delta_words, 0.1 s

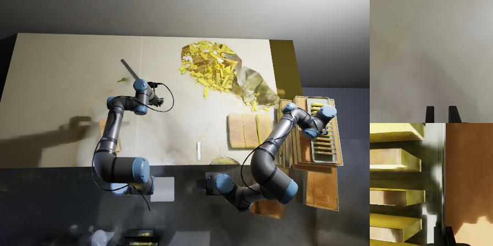R 891 1269 361, 29 96 -3, -95 29 7, 5. L -107 1362 532, 28 96 1, 96 -28 1, 17. Camera 1566, 5 96 28, 100 -6 0

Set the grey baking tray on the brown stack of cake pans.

R down 2 tipaway 0 close 5 L right 0 tipaway 0 close 1
